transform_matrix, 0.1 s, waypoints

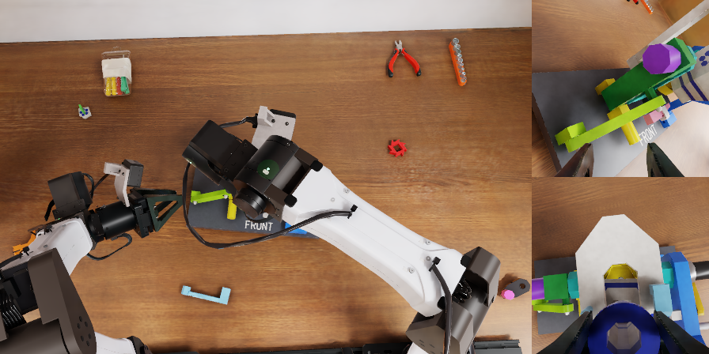R 309 15 234, 50 -11 -86, -23 -97 -1, 38. L 310 192 100, 42 -84 -33, -52 -52 68, 34. Camera 33 35 906, 36 -2 -93, -4 -100 1
right matrix: 0.833 -0.233 0.502 0.309 -0.204 -0.972 -0.112 0.015 0.514 -0.009 -0.858 0.234; gripper: 0.038
left matrix: 0.744 -0.518 0.421 0.310 0.114 -0.523 -0.845 0.192 0.658 0.677 -0.331 0.100; gripper: 0.034

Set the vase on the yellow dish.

right matrix: 0.830 -0.239 0.505 0.309 -0.212 -0.971 -0.111 0.014 0.516 -0.015 -0.856 0.231; gripper: 0.023
left matrix: 0.739 -0.524 0.423 0.310 0.110 -0.526 -0.844 0.192 0.664 0.670 -0.331 0.099
